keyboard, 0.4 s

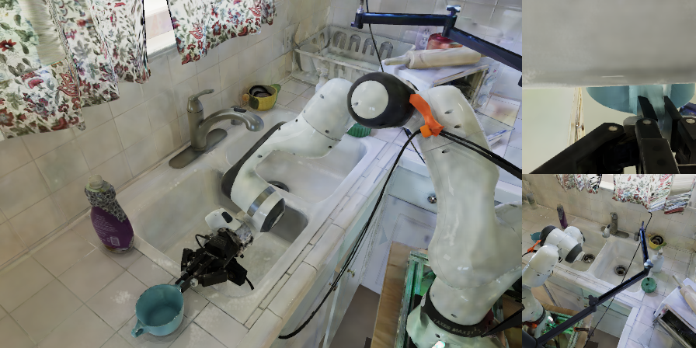R -172 706 465, -53 -18 -83, 84 0 -54, 9. Camera 761, 0 64 77, 100 0 0

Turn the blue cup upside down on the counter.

> x9
